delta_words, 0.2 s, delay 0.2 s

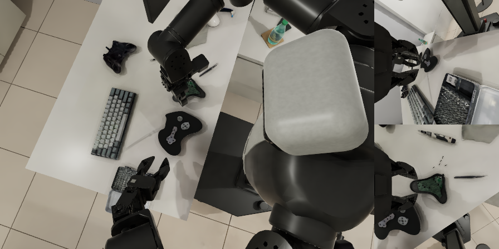R -40 912 305, -1 100 0, 57 0 -82, 50. L -99 808 39, 27 70 66, -96 25 12, 42. Camera 940, 0 98 20, 100 0 0

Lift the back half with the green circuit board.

R up 31 near 1 tipnear 1 cw 1 close 41 L right 1 up 5 away 6 tipaway 4 ccw 9 tipright 13 open 1
